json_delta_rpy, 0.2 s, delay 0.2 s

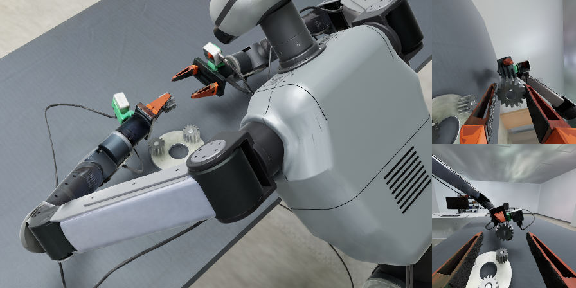R 393 -71 149, 13 97 20, 99 -13 0, 63. L 402 -7 139, 8 -100 4, -32 2 95, 42. Camera -390 706 1218, 43 -49 -76, -75 -66 0

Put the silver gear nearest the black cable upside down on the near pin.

{"right": {"grip": 0.69}, "left": {"position": {"x": 0.5, "y": 0.2, "z": -0.5}, "grip": 0.00}}
